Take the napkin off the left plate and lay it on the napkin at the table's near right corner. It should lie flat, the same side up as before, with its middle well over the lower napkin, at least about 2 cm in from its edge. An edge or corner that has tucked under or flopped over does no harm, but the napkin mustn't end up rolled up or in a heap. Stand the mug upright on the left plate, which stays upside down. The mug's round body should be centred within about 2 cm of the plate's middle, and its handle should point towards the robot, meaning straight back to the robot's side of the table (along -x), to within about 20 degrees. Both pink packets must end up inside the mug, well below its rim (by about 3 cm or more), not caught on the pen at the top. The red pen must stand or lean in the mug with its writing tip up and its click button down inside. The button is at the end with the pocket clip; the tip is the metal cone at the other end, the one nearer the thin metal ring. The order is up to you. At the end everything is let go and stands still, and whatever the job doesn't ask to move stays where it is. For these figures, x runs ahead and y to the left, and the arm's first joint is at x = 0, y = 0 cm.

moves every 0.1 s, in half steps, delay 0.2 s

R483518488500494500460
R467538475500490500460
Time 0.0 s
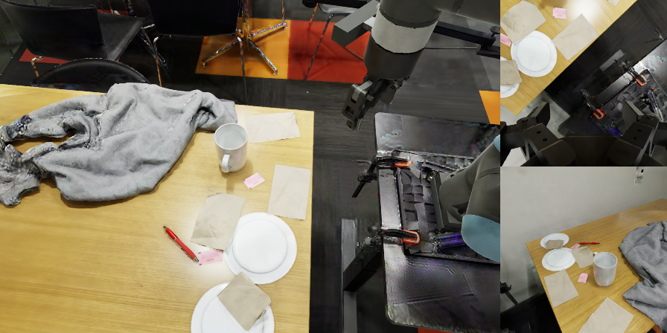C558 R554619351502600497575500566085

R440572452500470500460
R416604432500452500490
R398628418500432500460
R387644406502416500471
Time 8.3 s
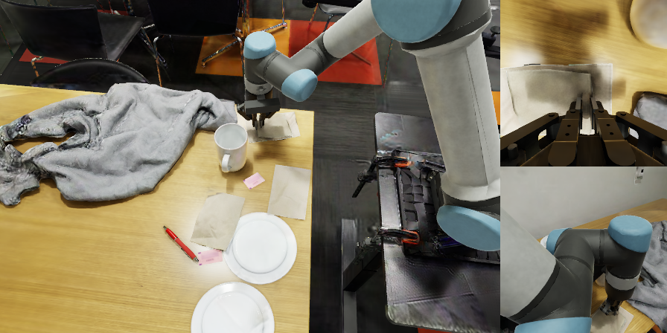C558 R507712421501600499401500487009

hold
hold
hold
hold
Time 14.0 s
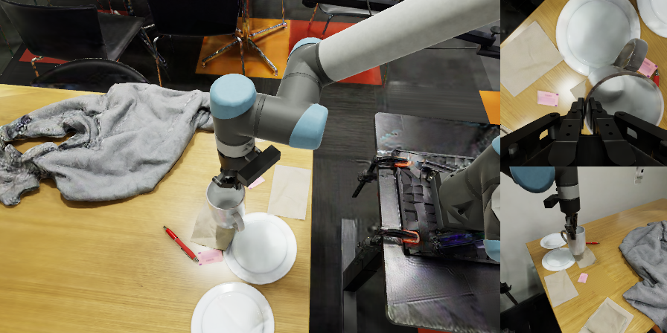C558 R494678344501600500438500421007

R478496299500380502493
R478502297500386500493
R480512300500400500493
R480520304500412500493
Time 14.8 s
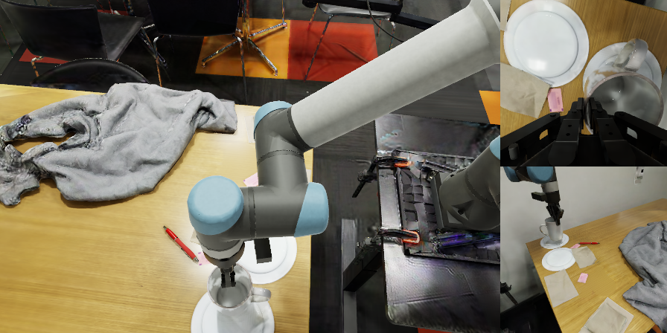C558 R490681298501600500518500402007

R493532465500494502493
R494526481
R495516491
R495508495
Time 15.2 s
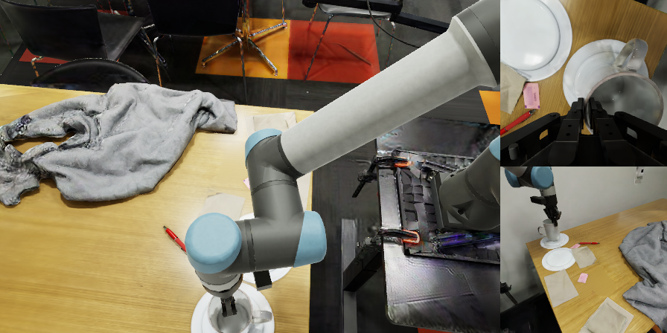C558 R490687291501600500523500403007

R497502496
R498498498
R498498498
R498496498
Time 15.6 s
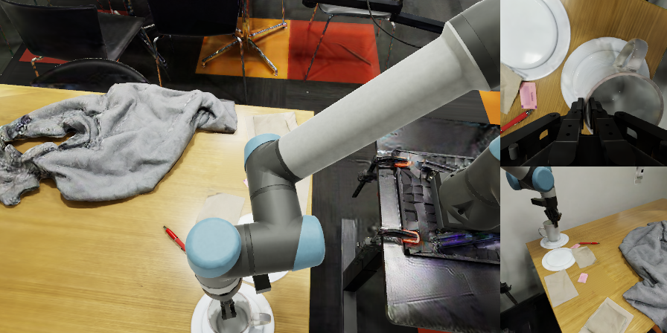C558 R489688290500600500523500403007

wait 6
R500498500500500500523
R500498500500500500523
R500500500500500500523
R500498500500500500523
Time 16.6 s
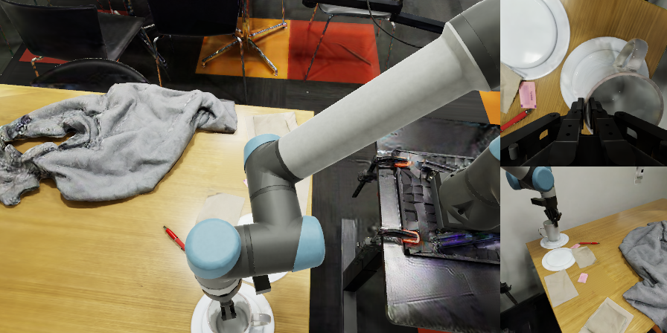C558 R489688290500600500523500403007

R500476500500500500517
R500452500
R500434502
R500422502
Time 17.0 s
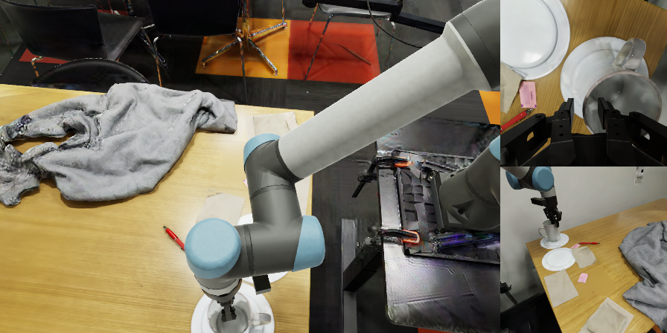C558 R489686290500600500523500403030

R505436527500506500500
R507450551500514500500
R513480601500534500495
R520504642500552500495
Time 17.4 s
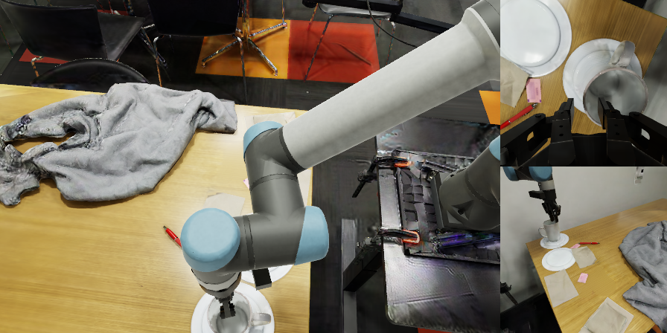C558 R489678291500600500522500403030

R526530673500572500495
R529546693500586500490
R532558704500598500500
R533566708500606500500
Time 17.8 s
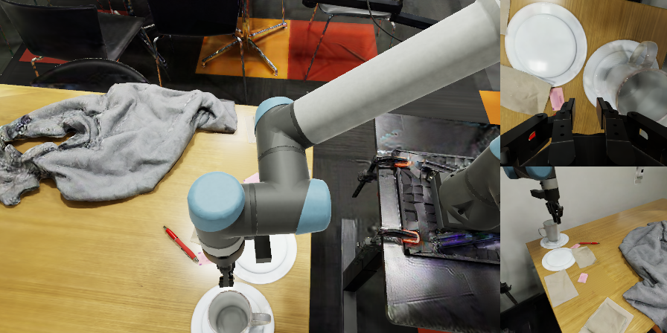C558 R491678308500600500500500400025

R533572710500610498500
R533576710500612498504
R533582708500606498506
R535588706500602498506
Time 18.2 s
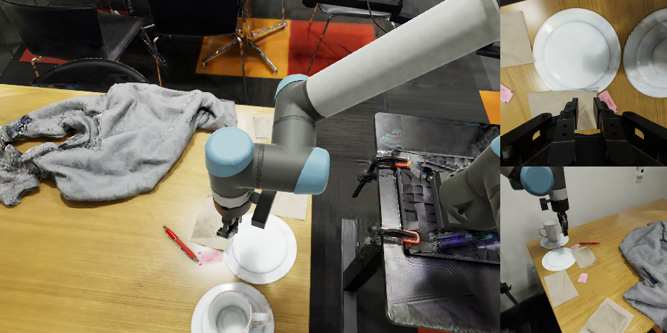C558 R494686333500600500457500410020

R533588694500586500506
R533588680500570500500
R527580647500548500500
R523572614500530498500
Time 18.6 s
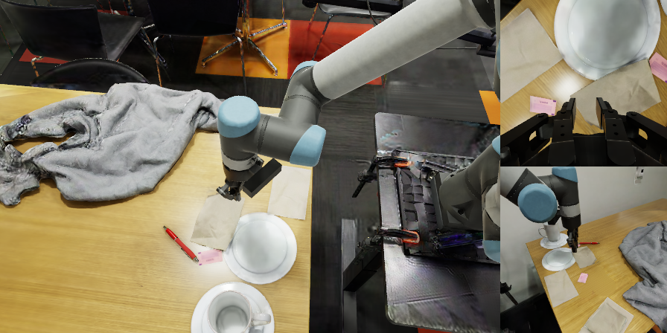C558 R497695357500600500425500434026

R518554575500516498500
R514538546500508498500
R511524524
R508516513
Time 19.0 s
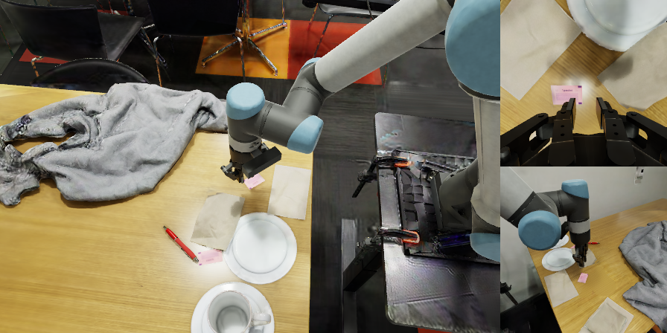C558 R499702370500600500417500444026

R507512507
R508510503
R506508503
R506506501
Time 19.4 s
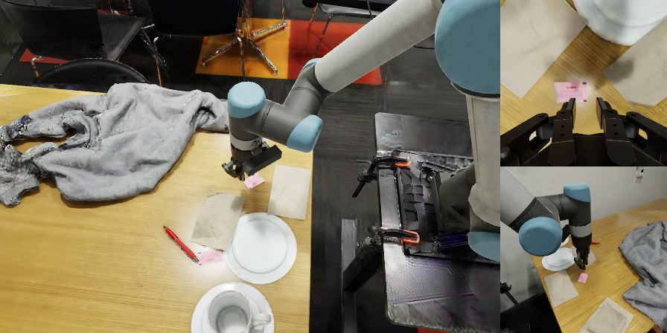C558 R499704371500600500417500444026

hold
hold
hold
hold
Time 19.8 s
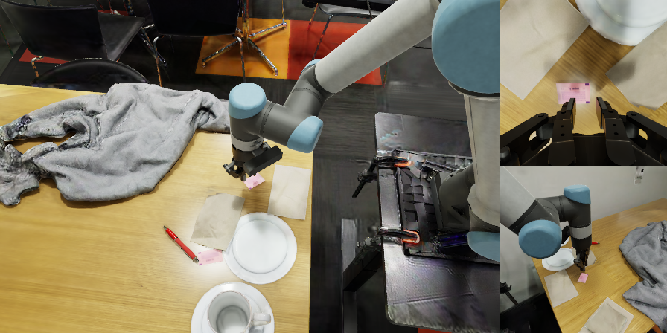C558 R500704371500600500417500444026

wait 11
R498520500
R498542498
R498556498
R498564498
R500556498
R500544498
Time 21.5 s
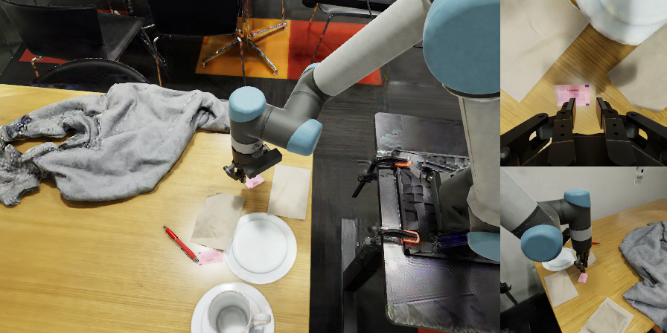C558 R500709371500600500417500444026

R502530498
R502520498
R502514498
R502510498
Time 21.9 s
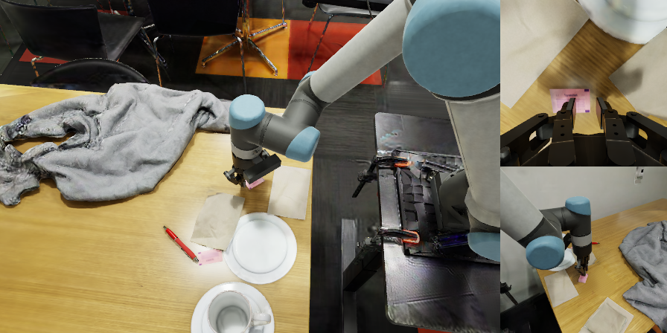C558 R500713371500600500417500444026

R502508498498500500475
R502506498498500500475
R502504498500500500475
hold
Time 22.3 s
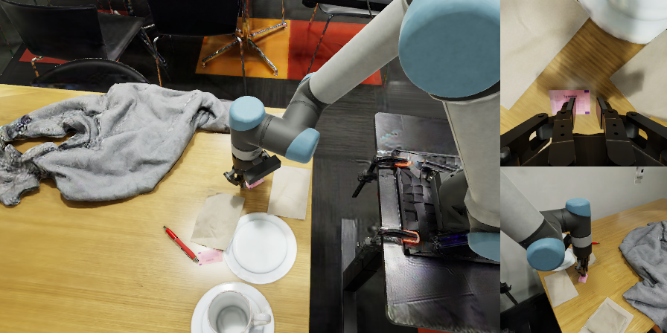C558 R500714371500600500417500444026

R501478496500500500484
R501454494500500500491
R498410467500500500491
R494374441500500500491
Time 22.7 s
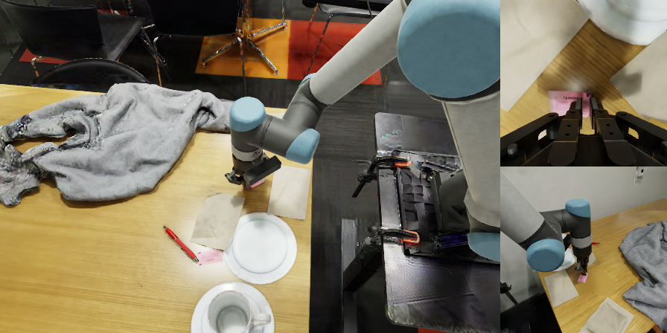C558 R500713371500600500417500444009

R491350404
R488340375500496500491
R485340351
R484344334500492500491
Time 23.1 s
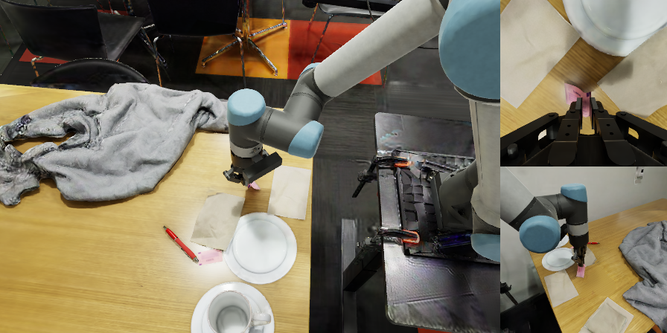C558 R499699363500600500417500444009

R483354320500492500491
R482362312500490500491
R482370304500490500491
R482378300502490502491
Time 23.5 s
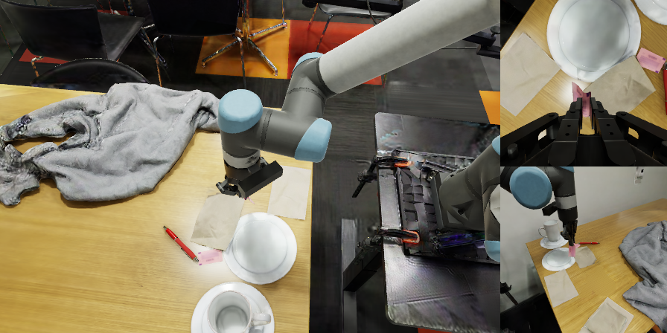C558 R497682343501600500419500442009

R481388294502490502491
R481396290502490502491
R482408286500490502491
R480418284500492502491
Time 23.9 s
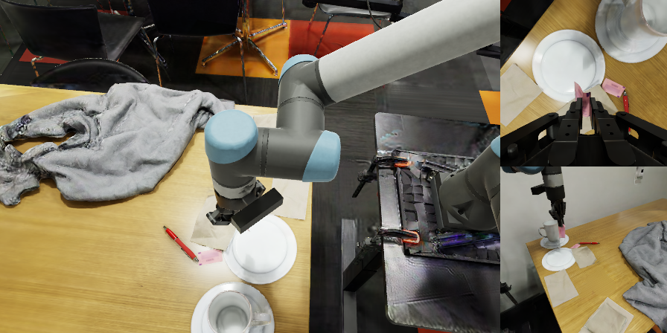C558 R495669319501600500421501438009

R483444294500494500491
R483468308
R488506349
R493538388
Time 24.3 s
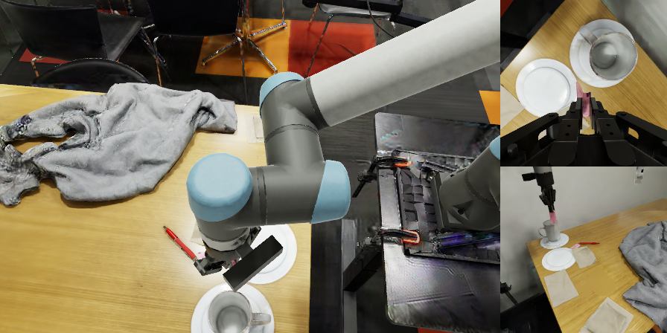C558 R492661294500600500423500436009

R495578429
R497610459
R497630477
R499642490
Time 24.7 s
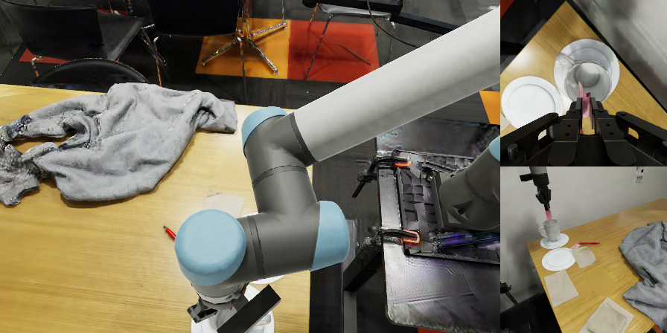C558 R491667281501600500424501436009

R501628494
R502610498
R502576498
R502546498
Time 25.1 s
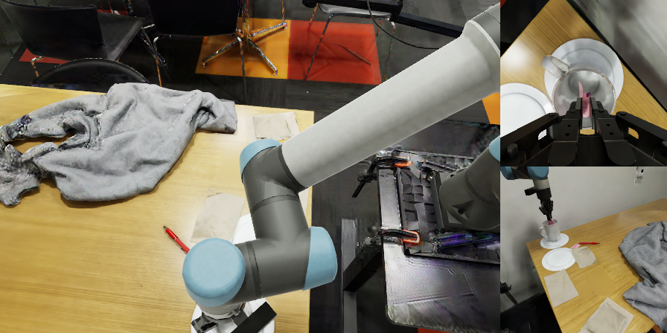C558 R491683280501600500424500436009

R502524498
R502510498
R502504498
hold
